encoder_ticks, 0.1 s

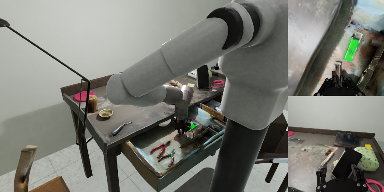R joints -41 11 32 -121 17 9 33, 360 -351 169, 94 21 -28, 22 -98 -1, 70. L joints -48 31 105 -102 -74 41 30, 264 16 -73, 16 -30 -94, -87 -49 0, 15. Camera -220 626 542, 70 -54 -48, -61 -79 0
1582,2175,2412,675,2246,2153,2427,70,1498,2406,3243,887,1208,2514,2391,15

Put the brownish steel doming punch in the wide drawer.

1582,2175,2412,675,2246,2153,2427,70,1500,2403,3245,893,1210,2511,2389,0
